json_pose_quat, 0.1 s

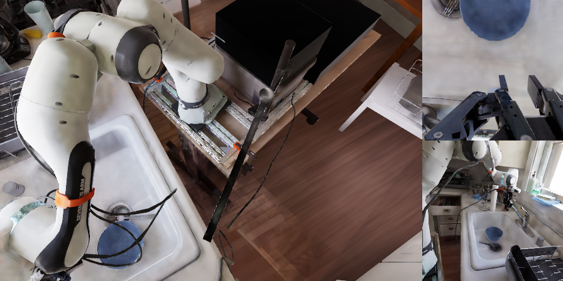R 655 198 115, 0 -1 -100, 14 99 -1, 30. Camera 358 475 918, -30 -31 -90, -72 70 0
{"arm": {"position": [0.655, 0.198, 0.115], "rotation": [0.001, -0.072, -0.997, 0.004], "gripper": 0.030}}

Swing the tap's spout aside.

{"arm": {"position": [0.650, 0.194, 0.115], "rotation": [0.004, -0.072, -0.997, 0.001], "gripper": 0.020}}
